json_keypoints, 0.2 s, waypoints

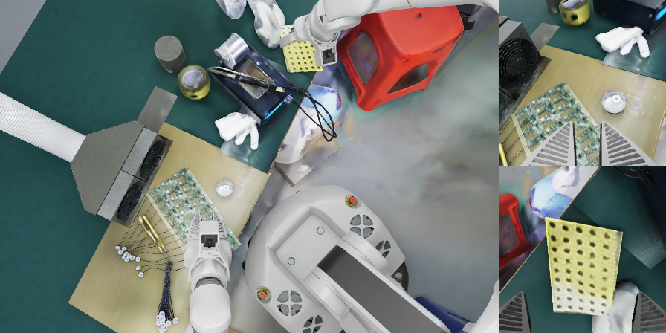R 609 -374 77, 28 -18 -94, 51 86 -1, 119. L 439 166 120, 50 -33 -80, -69 -71 -14, 29. Camera 333 120 1074, 12 -12 -98, -71 -70 0
{"right": {"points": [575.3, -353.0, 190.2, 573.9, -434.2, 77.8, 644.6, -314.7, 76.4]}, "left": {"points": [378.6, 206.4, 215.3, 422.2, 148.9, 116.3, 455.8, 183.6, 123.0]}}

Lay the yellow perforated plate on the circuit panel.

{"right": {"points": [577.6, -351.7, 187.2, 577.4, -433.4, 74.8, 648.1, -312.6, 74.1]}, "left": {"points": [342.0, 248.8, 216.9, 398.8, 187.3, 127.3, 428.4, 227.3, 132.6]}}
